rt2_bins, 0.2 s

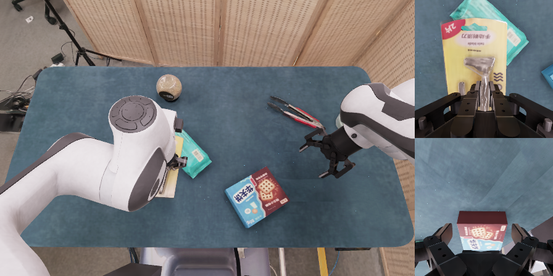R 467 -301 132, -29 40 -87, -81 -59 0, 85. L 399 130 195, 1 1 -100, -5 -100 -1, 11. Camera 247 2 837, 36 3 -93, 10 -99 0

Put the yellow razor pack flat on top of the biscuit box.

0 128 128 128 128 128 128 1 126 113 132 129 128 125 255
